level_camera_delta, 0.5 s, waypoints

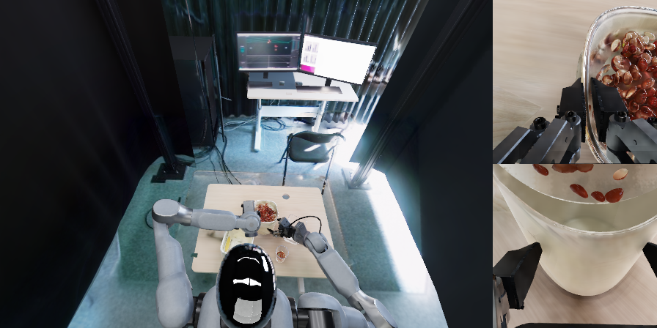R 152 1178 624, -64 50 59, 68 0 73, 83. L 41 1098 656, 9 76 64, 99 -16 5, 10. Camera 1262, 0 73 68, 100 0 0

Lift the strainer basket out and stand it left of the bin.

R501500501500500500499 L400468524502499500490
